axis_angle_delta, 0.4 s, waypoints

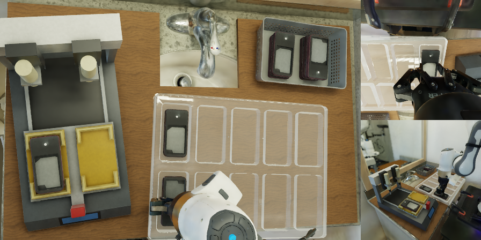R 321 44 40, -1 1 -100, -2 100 1, 54. Camera 435 236 868, 8 -23 -97, 6 -97 23

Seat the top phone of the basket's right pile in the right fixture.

position: -0.1 -0.2 1.5; rotation: -0.85 -0.53 0.02 0.1; gripper: 6.9
